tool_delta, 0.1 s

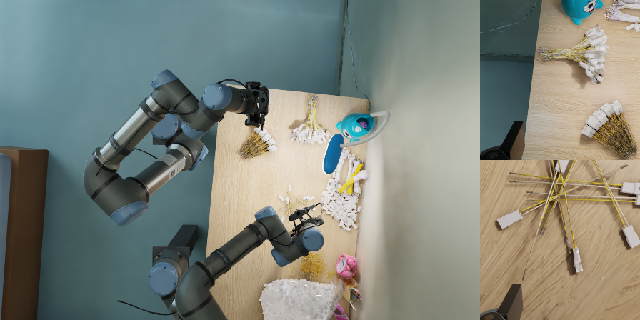R 275 1896 -324, 3 100 2, 87 -4 49, 88. L 83 1562 138, 49 87 -2, -2 -1 -100, 87. Camera 1995, 0 100 -3, 100 0 0

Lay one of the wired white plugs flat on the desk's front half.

R495504505504500490500
